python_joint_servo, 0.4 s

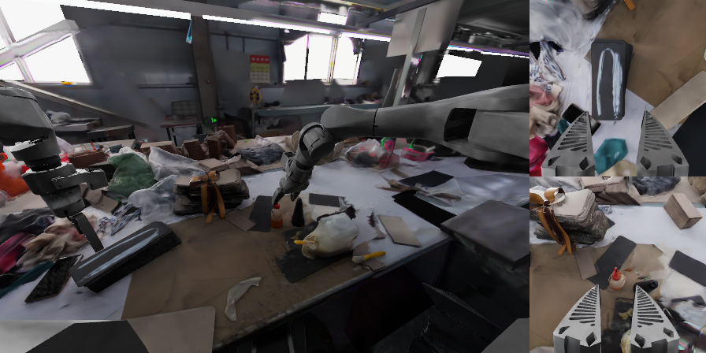R joints 14 -37 -104 -90 133 -44 -41, 393 -59 160, 43 18 -88, 38 -93 0, 77. L joints -61 72 159 -87 -39 58 -63, 173 551 173, 0 -1 -100, -55 -84 1, 119. Base. Camera -239 23 587, 90 -1 -45, -1 -100 0
right.servo_j([0.250, -0.650, -1.821, -1.563, 2.321, -0.761, -0.713])
right.gripper.move(0.077)
left.servo_j([-1.057, 1.252, 2.772, -1.523, -0.689, 1.008, -1.105])
left.gripper.move(0.119)
base.move(0.000, 0.000, 0.000)

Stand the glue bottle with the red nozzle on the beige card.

right.servo_j([0.154, -0.544, -1.844, -1.396, 2.195, -0.719, -0.597])
right.gripper.move(0.079)
left.gripper.move(0.120)
